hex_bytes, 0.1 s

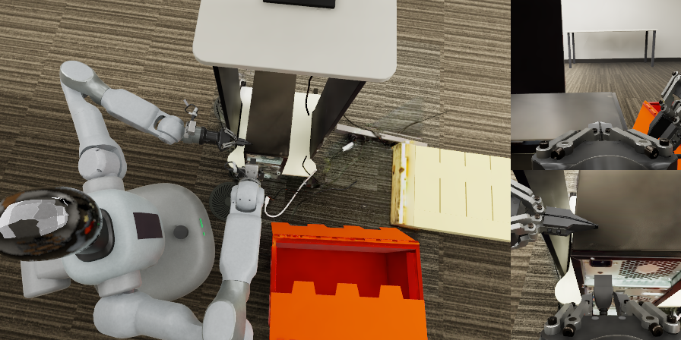R -8 1137 307, 4 83 56, 100 1 -8, 24. L -17 1091 379, 98 19 -11, -11 1 -99, 0. Camera 1655, 0 97 25, 100 0 0

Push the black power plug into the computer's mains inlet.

82D80B8047E6800809FFF7EE80F807800800800FFF
